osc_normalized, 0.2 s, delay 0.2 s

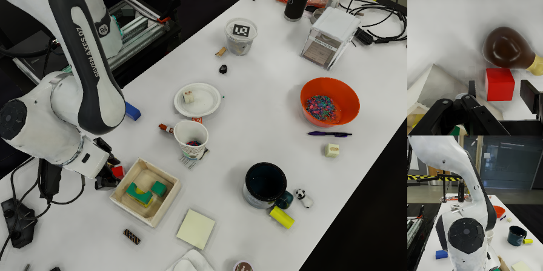R 414 -272 28, 13 22 -97, -85 53 0, 56. Camera 783 -306 764, -32 34 -88, 73 68 -1

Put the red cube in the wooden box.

[-0.002, -0.001, 0.001, 0.000, 0.000, 0.000, 0.65]
